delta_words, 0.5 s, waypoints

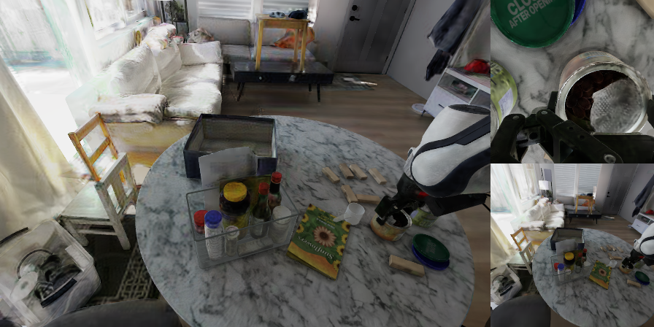R 443 521 430, 0 100 0, -95 0 -31, 84. Camera 566, 3 62 78, 100 -5 0

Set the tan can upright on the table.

R down 2 tipaway 0 open 3
